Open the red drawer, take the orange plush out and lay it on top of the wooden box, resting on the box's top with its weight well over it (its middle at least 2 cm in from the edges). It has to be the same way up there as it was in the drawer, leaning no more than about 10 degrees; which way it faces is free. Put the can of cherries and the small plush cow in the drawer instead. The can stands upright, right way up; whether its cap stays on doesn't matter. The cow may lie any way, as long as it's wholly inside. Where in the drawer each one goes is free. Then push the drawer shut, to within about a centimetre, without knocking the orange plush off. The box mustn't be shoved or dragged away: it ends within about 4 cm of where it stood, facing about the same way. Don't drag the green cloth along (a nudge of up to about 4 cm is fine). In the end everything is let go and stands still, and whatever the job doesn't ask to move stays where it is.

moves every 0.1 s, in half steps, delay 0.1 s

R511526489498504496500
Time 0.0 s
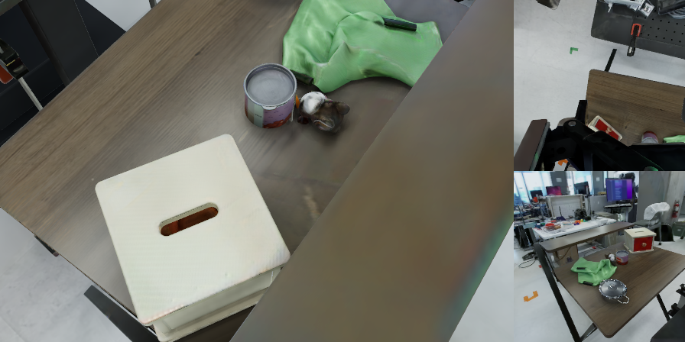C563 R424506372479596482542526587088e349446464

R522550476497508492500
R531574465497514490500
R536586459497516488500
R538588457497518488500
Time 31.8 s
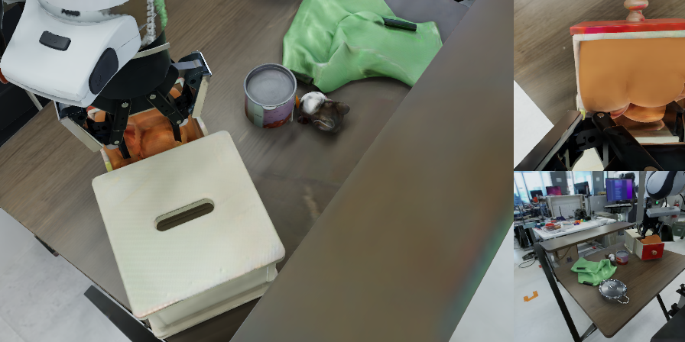C563 R472619319498600495592504538051e408484391

R515506491532496505490
R517506493534496503490
R519506494534496501490
R521506494534498501490
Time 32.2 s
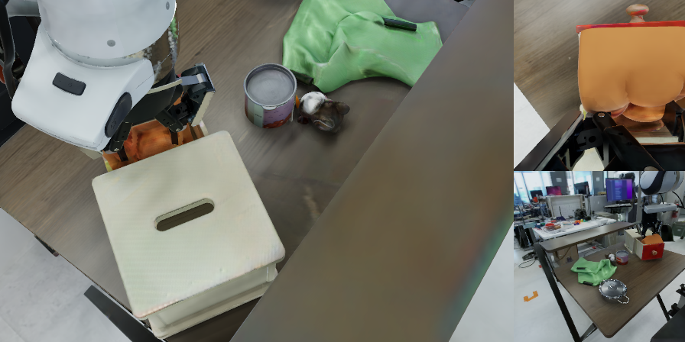C563 R471619319490599509592506538050e409490388

R521506494534498501490
R521504494534498501490
R520502498534498499490
R520498500532498499490
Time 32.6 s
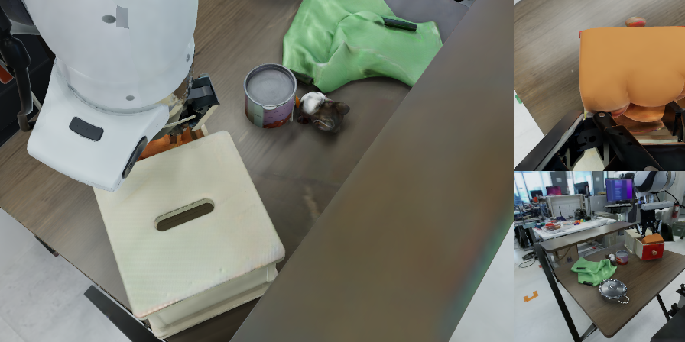C563 R470619320483596523592507539050e411499385

R518488506527498494490
R515476509519498492490
R513462513513498489490
R509450517511498489490
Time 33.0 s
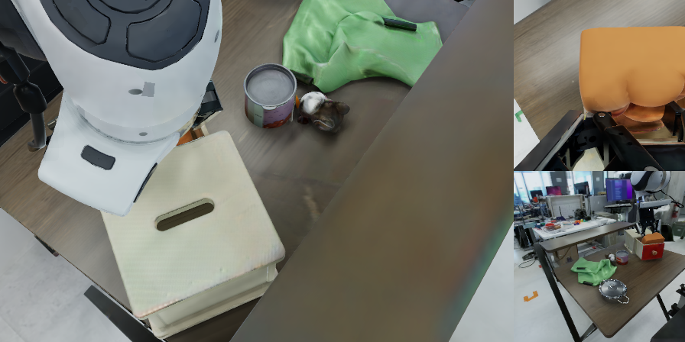C563 R470617321480592532592507539050e412507383

R504434522509498489490
R500420526509498489490
R495404530501498486490
R493392534495498484490
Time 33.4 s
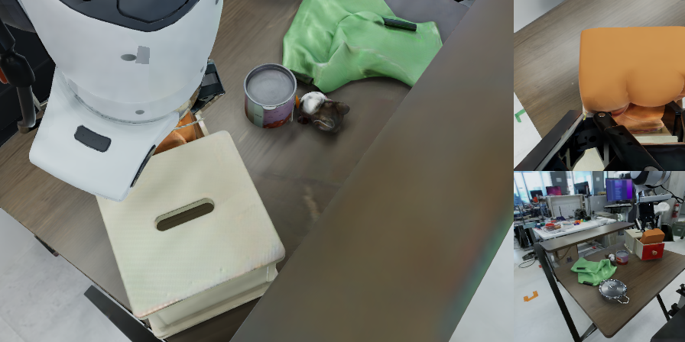C563 R471611321480592533592506539049e411502384

R494402526482494478490
R499416516470492473490
R497438512464488471490
R491454507460484470490
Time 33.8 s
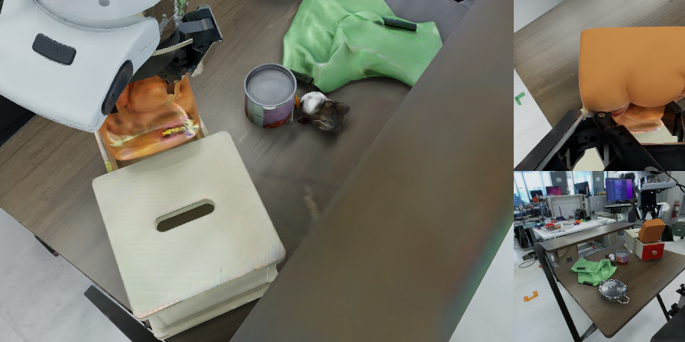C563 R473598321487597522592503540049e408487389

R486466499456480472490
R485472493454480472490
R485478487454480472490
R487482483454480470490
